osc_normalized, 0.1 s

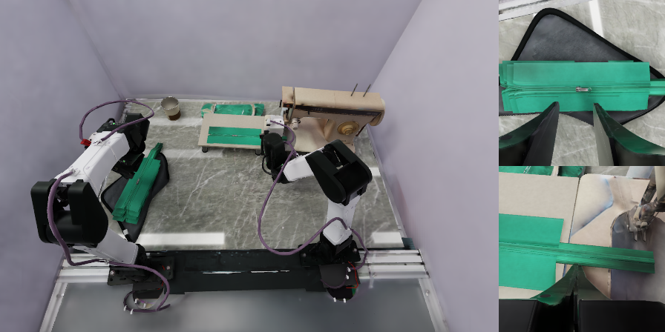R 443 -153 80, 96 -3 -29, -4 -100 0, 0. L 305 350 138, 15 62 -77, 96 -28 -4, 39. Camera -134 -8 861, 51 -7 -86, -9 -100 2

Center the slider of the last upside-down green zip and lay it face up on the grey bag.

[0.000, 0.000, 0.000, 0.000, 0.000, 0.000, 1.00, 0.002, 0.000, 0.020, 0.000, 0.000, 0.000, 0.09]
